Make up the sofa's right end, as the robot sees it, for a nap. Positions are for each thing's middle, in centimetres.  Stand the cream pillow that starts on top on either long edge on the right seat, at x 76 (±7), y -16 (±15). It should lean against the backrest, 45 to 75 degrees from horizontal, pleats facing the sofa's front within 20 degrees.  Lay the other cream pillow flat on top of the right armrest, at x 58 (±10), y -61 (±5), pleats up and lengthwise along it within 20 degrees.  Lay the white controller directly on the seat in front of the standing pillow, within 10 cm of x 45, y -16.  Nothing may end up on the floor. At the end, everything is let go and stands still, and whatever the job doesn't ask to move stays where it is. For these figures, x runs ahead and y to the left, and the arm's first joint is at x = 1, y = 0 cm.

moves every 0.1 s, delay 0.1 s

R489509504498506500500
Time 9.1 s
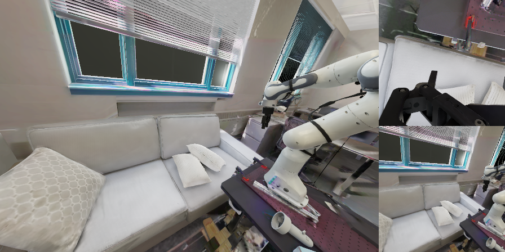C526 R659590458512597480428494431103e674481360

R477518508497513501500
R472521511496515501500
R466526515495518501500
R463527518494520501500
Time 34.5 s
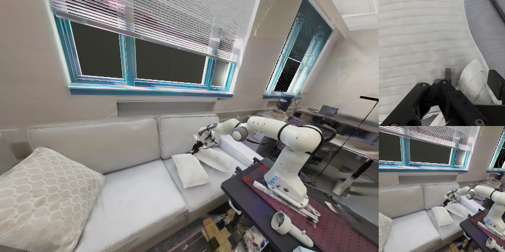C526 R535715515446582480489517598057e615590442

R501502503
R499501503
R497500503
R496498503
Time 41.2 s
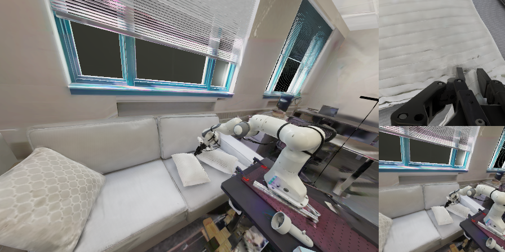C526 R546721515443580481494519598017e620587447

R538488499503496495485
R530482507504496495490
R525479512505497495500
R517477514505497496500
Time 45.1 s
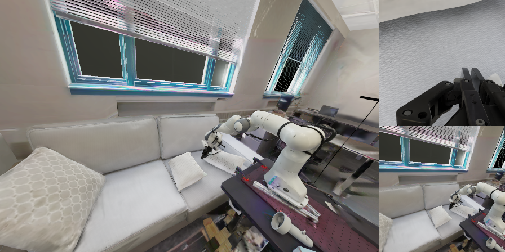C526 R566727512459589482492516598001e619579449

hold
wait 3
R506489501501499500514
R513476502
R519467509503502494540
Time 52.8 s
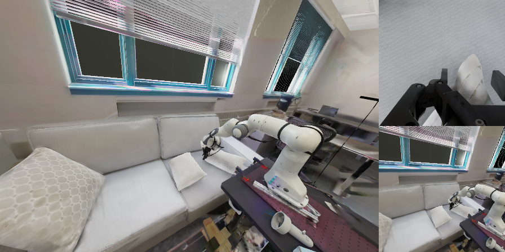C526 R572732520476597495504506600063e615586445

R501500499499500500460
R502500498499500500460
R502501498499500500463
R502501498499500500466
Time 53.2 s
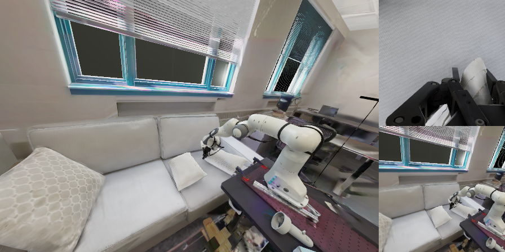C526 R572732521476597496504505600034e615586445

R501501498499500500466
R501501498499500500466
R501501498
hold
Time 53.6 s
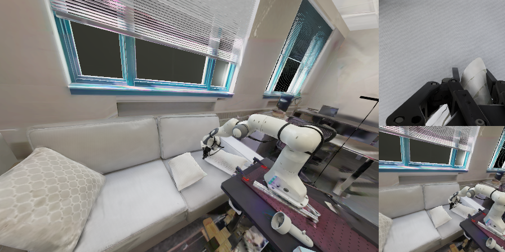C526 R572732521476597495504506600034e615585445

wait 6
R498487500500500505490
R497475500500500510490
R496462500500500515490
R496452499501499519490
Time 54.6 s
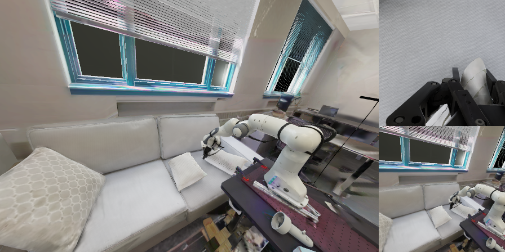C526 R572731521473596494504507600033e617584447

R497444498501499520490
R497440496501498519490
R499439494501498518490
R500439492502497518490
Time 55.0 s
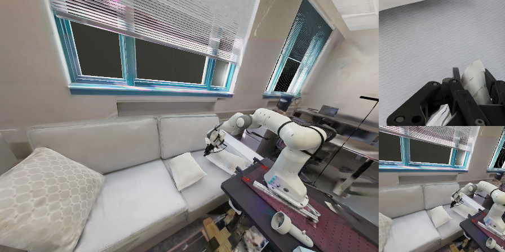C526 R573721522456590494504509600032e624573454

R501439490502497517490
R502440490502497517490
R501439489501497515490
R501439490501497514490
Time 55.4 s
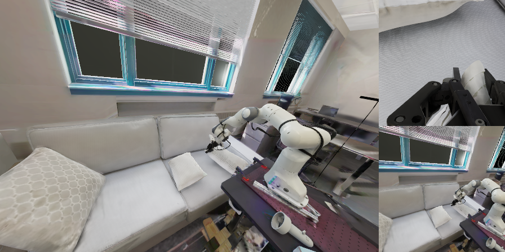C526 R575709522442581494503509600031e635561459

R500438490502497513490
R500438491502497513490
R499451491502497509490
R498464492502498506490
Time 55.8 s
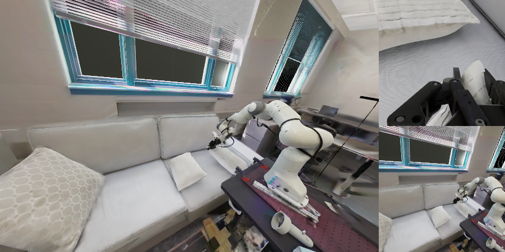C526 R576696521433574493500510600030e643552461

R497475493503498503490
R494482493503498501490
R494484495503498501490
R495484497
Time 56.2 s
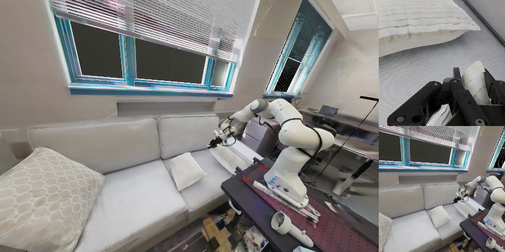C526 R577692520430571492499510600030e646548461

R496486499
R498489501
R501494501
R502499502
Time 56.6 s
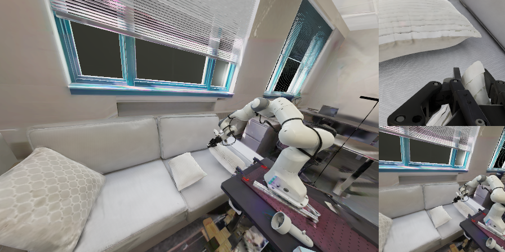C526 R575688519430571492497508600029e646545460

R503502502
R502504502
R502504502
R502504501
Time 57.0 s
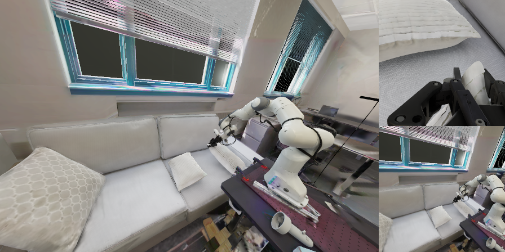C526 R575687519430571493498508600029e646544460

R501504501
R501504501
R500504501
R500504500
R500504500
R500503500
R499503501
R499503501
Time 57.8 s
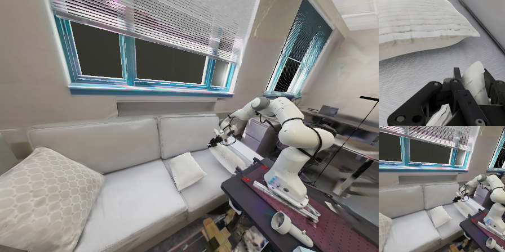C526 R576688519430571493498507600029e646544460

R499502501
R499500502
R499499503
R498499503
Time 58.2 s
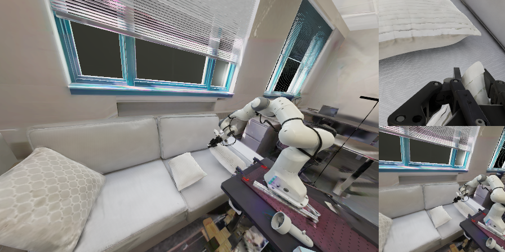C526 R576689519430571493498507600029e646545460

R498499503
R503487503499500504490
R508474502499500508490
R513462501498499512490
R516451499498498515490
R518445496498498516490
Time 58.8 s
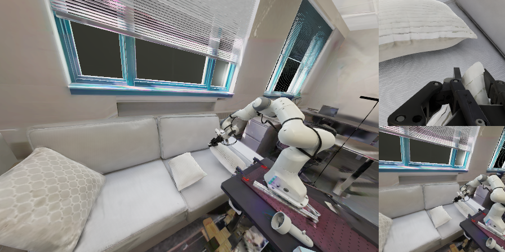C526 R578685521426567494498507600028e650544460

R517442491498497516490
R515441487498497515490
R513442485498497514490
R512442484499497514490
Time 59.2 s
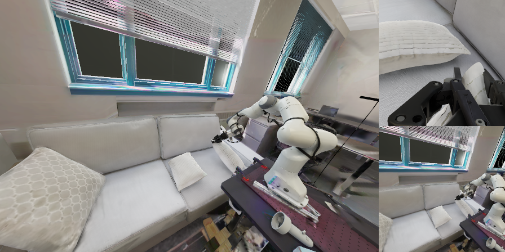C526 R584673524417555493496507600028e660540460

R511442484499497514490
R509441484499498514490
R508441485499498515490
R503440486499498515490
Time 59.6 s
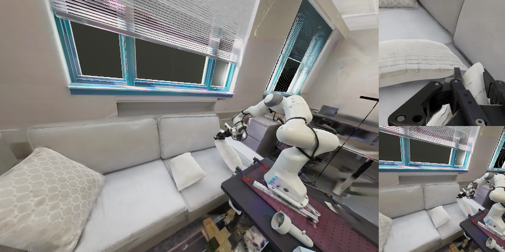C526 R588660524410543492494505600027e668535458

R498440487499499516490
R489442489499499516490
R482443491500499516490
R473449493500499515490
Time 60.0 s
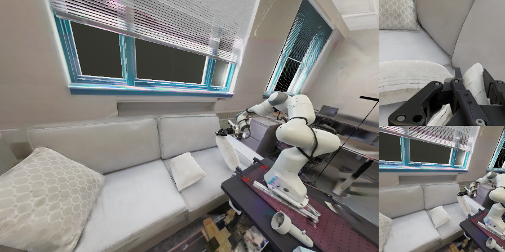C526 R588646524405529492492502600027e673532456

R467454494499499514490
R470464494499499511490
R476472494498499508490
R482480494498499506490
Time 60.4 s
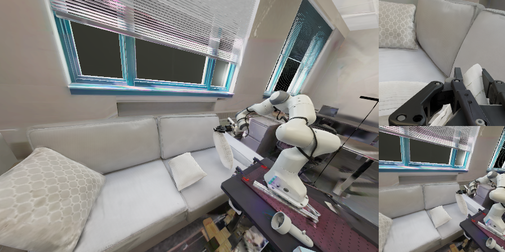C526 R580636525402518492492499600025e674531456

R487484495498499505490
R488486495498499505490
R487487496498499505490
R486487496497499505490
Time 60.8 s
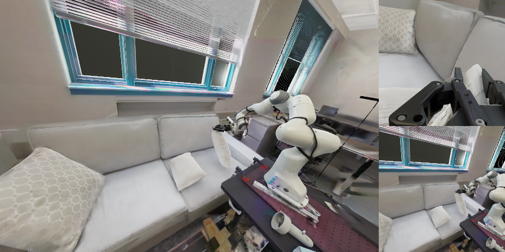C526 R577633525402516492492498600024e673531456

R487488497497499504490
R489489497497499504490
R492491497497499503490
R493492497497499503490
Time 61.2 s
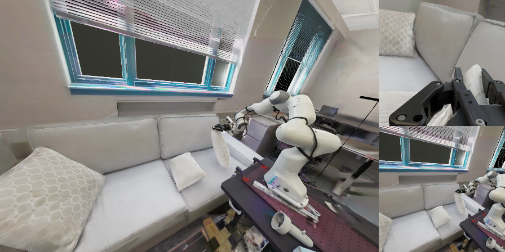C526 R575632525401514493492498600024e673531456

R494492497497499503490
R494492497497499503490
R495494497498499502490
R497497497
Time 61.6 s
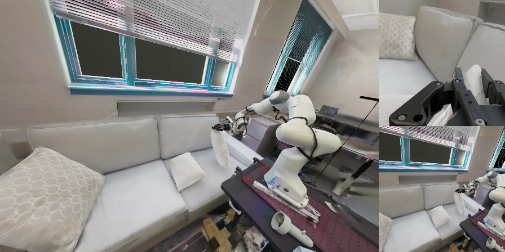C526 R574630525401512492492498600024e673531456

hold
hold
R502501500
R502501500
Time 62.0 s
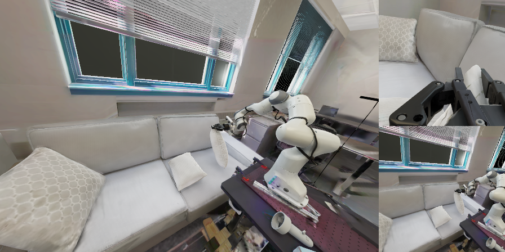C526 R573630524401510491491499600023e672531456

R502501500
R502501499
R502501499
R501501499
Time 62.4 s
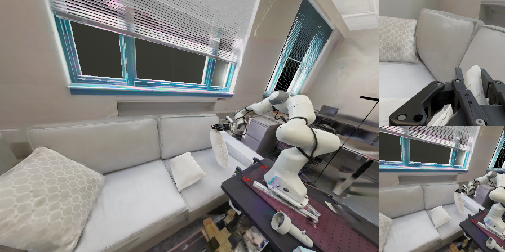C526 R573630525401510491491499600023e672531456

R501501499
R501501499
R501501499
R501501499
R501501499
R501501499
R501501499
R501501499
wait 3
R494490512500505504490
R488479526500510509490
R483475539500516511490
R479474547502520512490
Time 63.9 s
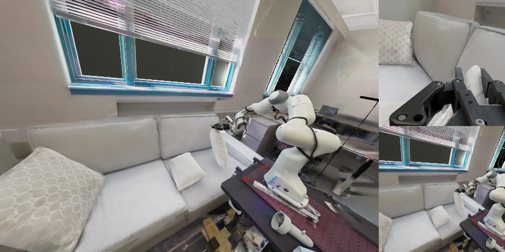C526 R573628528400508496496501600023e672531456

R481480540502517510490
R481484542503519509490
R482487546503521509490
R486490538503517508490
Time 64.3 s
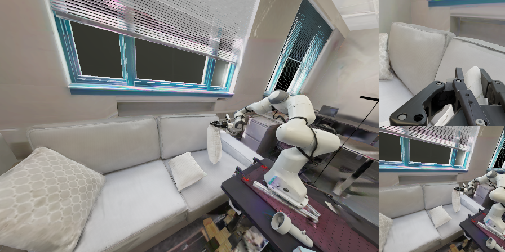C526 R568623538401502513513501599021e671532456

R486490540503519508490
R487490546502522509490
R488490553502526510490
R489490555502527510490
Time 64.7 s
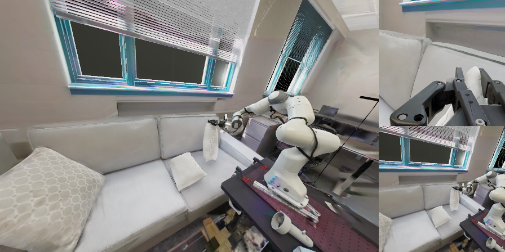C526 R564621547405498531531502595021e670534457

R493493555501527510490
R497495554501527510490
R500496543501520508490
R503498541500519508490
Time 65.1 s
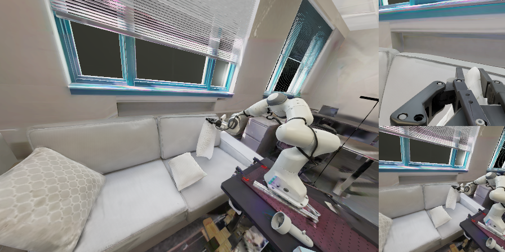C526 R561620558415492552552505585020e669538459

R504499539499519507490
R505499538499519507490
R503499531500514506490
R502499528500512505490
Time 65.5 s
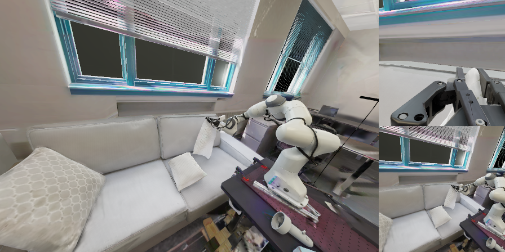C526 R562620566425489565564508576018e669543460

R503499527500512505490
R504499526500512505490
R503498525500511505490
R503498524500511505490
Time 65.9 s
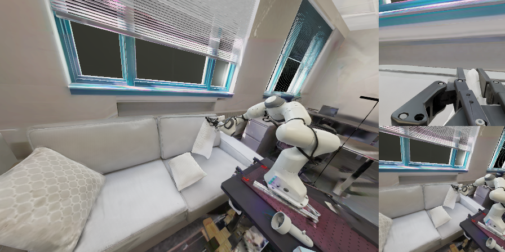C526 R563620569430488570570510571017e668546460

R504498524500511506490
R504498523500510505490
R503497520500508505490
R503497517501507504490
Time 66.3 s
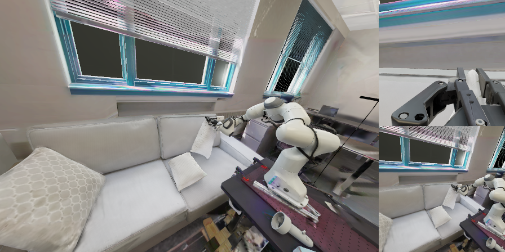C526 R563621572435487575574512566016e667547461

R503497515501506504490
R504496514501505504490
R504496514501505504490
R504496514501505503490
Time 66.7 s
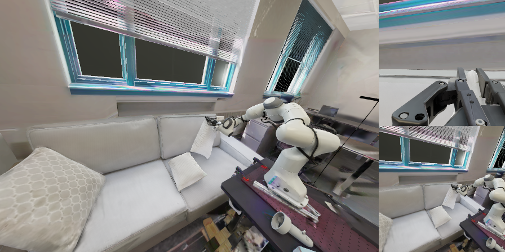C526 R563621573436487576575513565015e667548461

R504497512502504503490
R504498509502503502490
R504498506501502501488
R503499502501501500490
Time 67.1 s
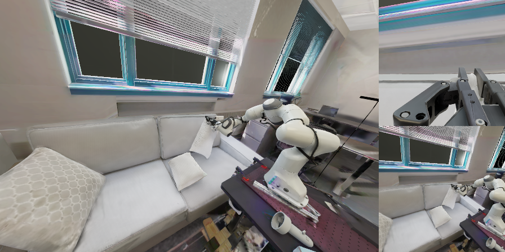C526 R563620576439485578576514563010e667551461

R502499499500500500490
R501499498500499500491
R500503496499499499495
R500507495
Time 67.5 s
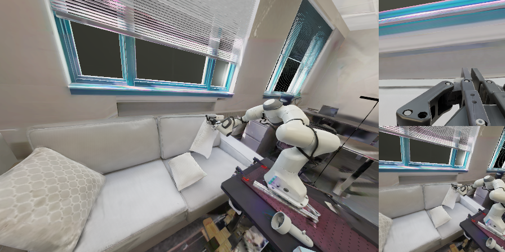C526 R564618578441483579577515562001e667552461

R499508494
R499508494
R497511501497499497500
R494515509495499497500
R491518516494499496500
R489521522492499495500
R488523526492499496500
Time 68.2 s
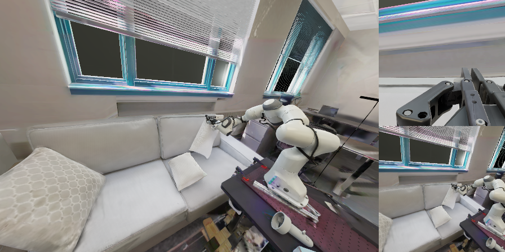C526 R563619579440485579577514562001e666552462

R488524528491500497500
R491521522493500498500
R492521521493500499500
R493520520493501499500
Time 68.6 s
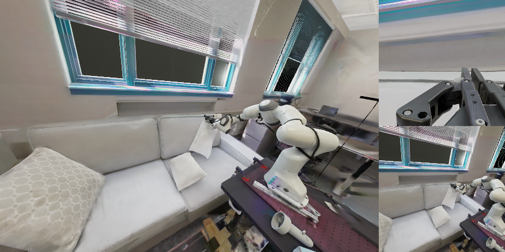C526 R560622585439491578577514562001e660555462

R494520520493501499500
R495517515494500499500
R495516513495500500500
R496515512495500500500
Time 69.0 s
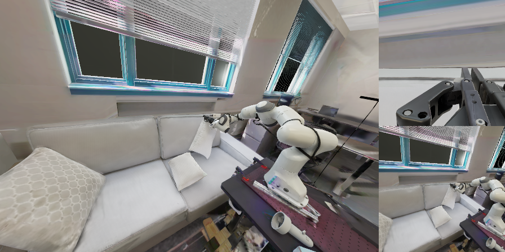C526 R559624589439494579578515561001e655557462

R496515512495500500500
R495515512495500499500
R494515512495499499500
R494514510496499499500
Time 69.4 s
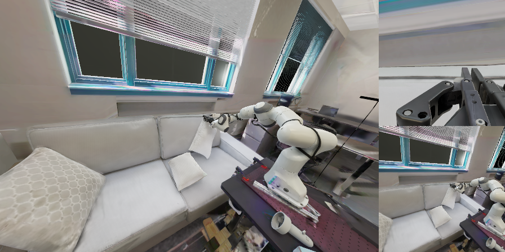C526 R558626592440497580578516560001e652559462

R495512508496499500500
R497511505
R498509504
R499509503
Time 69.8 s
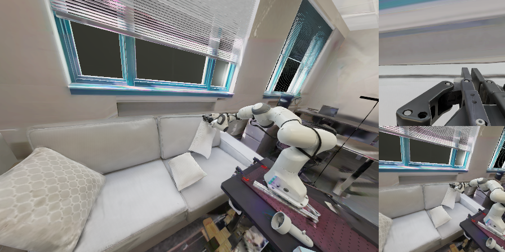C526 R557627593440498580578516560001e649561462

R498508502
R498508501
R498506500
R498504500
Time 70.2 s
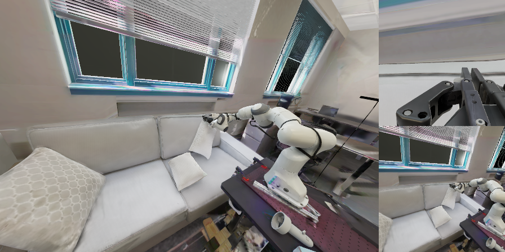C526 R557628594439499579578517560001e648562462

R499501501
R499499502
R499497502
R499496502
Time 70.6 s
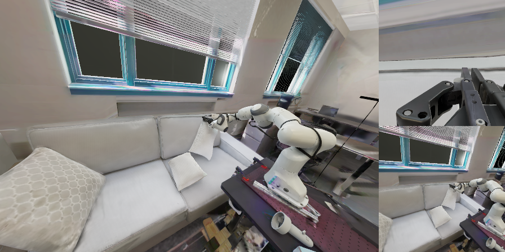C526 R557631593439501579578518560001e647563461

R499495501
R499495501
R499496501
R499496501
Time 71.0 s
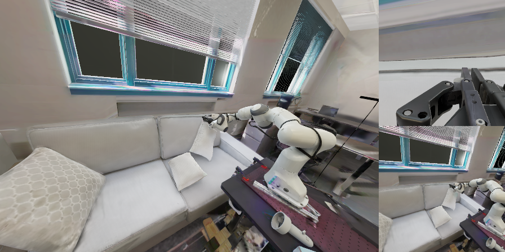C526 R557630594439501579578518560001e647563461

R499496500
R500497500
R500498500
R500498500
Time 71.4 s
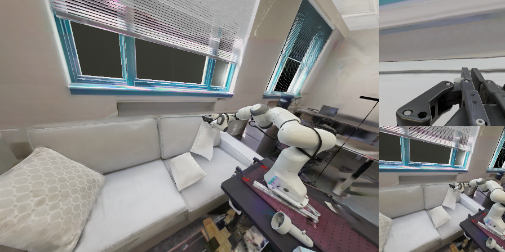C526 R557630594439500579578518560001e647563461

R500498500
R500498500
R500498500
R508502488499499498514
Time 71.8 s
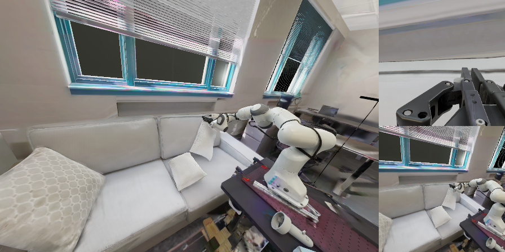C526 R557630594439500579578518560001e647563461

R516507476498498496514
R524511464497497494511
R523508467498497495500
R525506462498497494514
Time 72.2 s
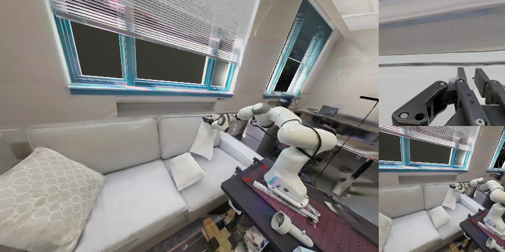C526 R560633590438504578577517561014e651561462

R525505457498497493514
R525507451497496492511
R520503459498497494500
R522505459498497494510
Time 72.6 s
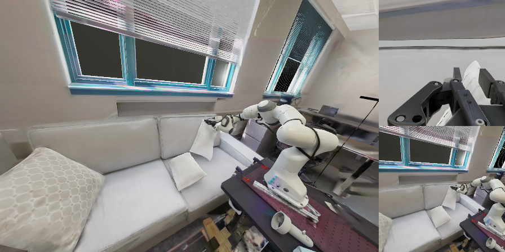C526 R566637582436510576576515563029e659554462

R523508458498497493510
R525513454497496491507
R521509462498497493500
R522512463498496492505
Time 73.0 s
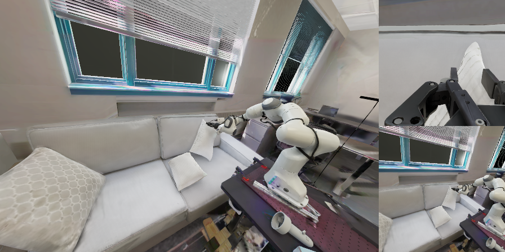C526 R572642573434516573575514564039e666549461

R522515462497496491505
R523520459497495490500
R518514466498495491500
R518517466497494491500
